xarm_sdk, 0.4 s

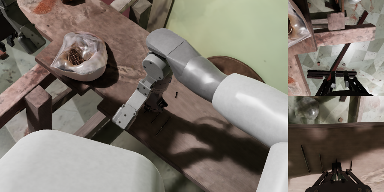R 484 -55 10, 8 -4 -100, 37 93 -1, 1. L 480 326 111, 0 -1 -100, -90 43 0, 18. Camera -5 -7 876, 52 -3 -86, 24 -96 17
right.set_servo_cartesian([484.4, -54.8, 10.4, -179.7, 4.8, 158.1])
right.set_gripper_position(13)
left.set_servo_cartesian([479.9, 325.8, 111.1, -179.8, -0.3, -115.2])
left.set_gripper_position(207)

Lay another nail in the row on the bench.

right.set_servo_cartesian([485.3, -56.0, 14.0, -179.7, 4.9, 158.5])
right.set_gripper_position(212)
left.set_servo_cartesian([479.9, 325.8, 111.1, -179.7, -0.3, -115.1])
left.set_gripper_position(216)
